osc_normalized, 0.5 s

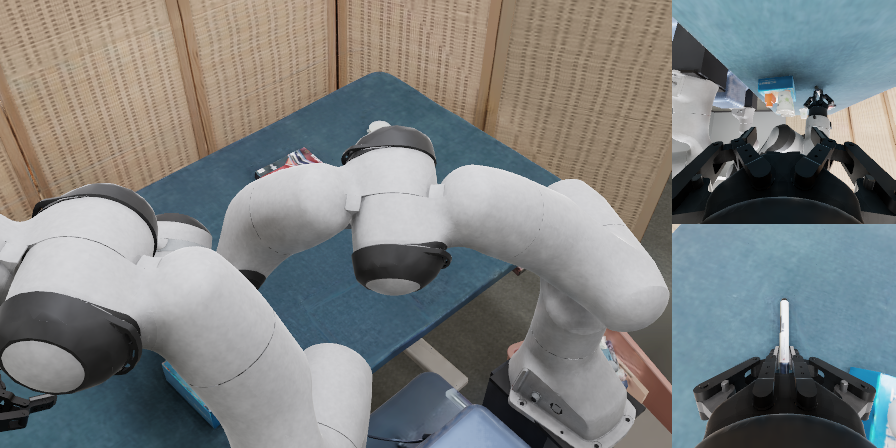R 536 176 23, 20 -38 -90, -88 -47 0, 15. L 379 470 207, -3 -91 -42, 100 -3 0, 85. Camera -332 454 1088, 57 -41 -71, -59 -80 -1

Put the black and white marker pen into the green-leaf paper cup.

[-0.062, 0.006, 0.418, 0.175, 0.134, 0.101, 1.00, 0.000, 0.000, 0.000, 0.000, 0.000, 0.000, -1.00]
